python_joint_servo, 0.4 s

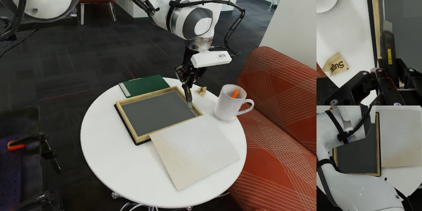R joints -5 56 21 -70 -20 123 -70, 742 121 89, -1 0 -100, -100 6 1, 25. Camera 326 -390 551, 37 64 -67, 90 -43 9
arm.servo_j([-0.085, 0.981, 0.362, -1.230, -0.342, 2.153, -1.218])
arm.gripper.move(0.025)

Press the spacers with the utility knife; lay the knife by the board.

arm.servo_j([-0.121, 0.935, 0.364, -1.319, -0.342, 2.197, -1.223])
arm.gripper.move(0.001)
